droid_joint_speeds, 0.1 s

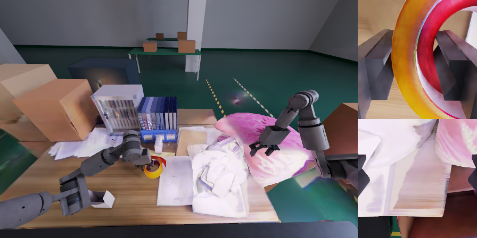R joints 129 -52 -82 -99 52 139 27, 493 -474 225, -2 1 -100, 2 -100 -1, 74. L joints 51 94 -46 -96 -23 114 -79, 488 176 103, 15 0 -99, 12 -99 2, 27. Torso joints 29. Base. Camera 103 -2 812, 77 -3 -64, -2 -100 2

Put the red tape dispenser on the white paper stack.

[0.00, 0.00, 0.00, 0.00, 0.00, 0.00, 0.00, 0.00, -0.41, 0.25, 0.89, 0.79, -0.40, -0.72, -0.71, 1.00, 0.000, 0.000, 0.000, 0.00]
